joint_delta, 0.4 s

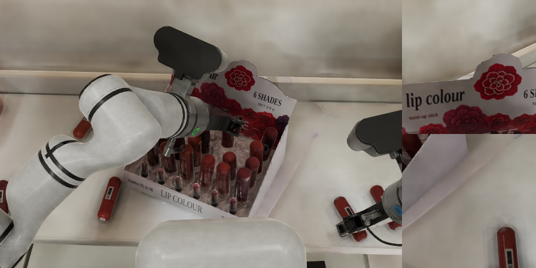R joints 28 84 -93 -121 -121 -103 210, 331 -206 -3, 31 16 -94, 36 -93 -4, 41. L joints -54 -109 100 99 150 82 -202, 486 -9 62, 61 -39 -69, -53 -85 0, 21. Camera -105 16 722, 64 2 -77, 4 -100 0

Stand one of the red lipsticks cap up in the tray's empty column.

R499500499501499502499471 L499499502499502503499512
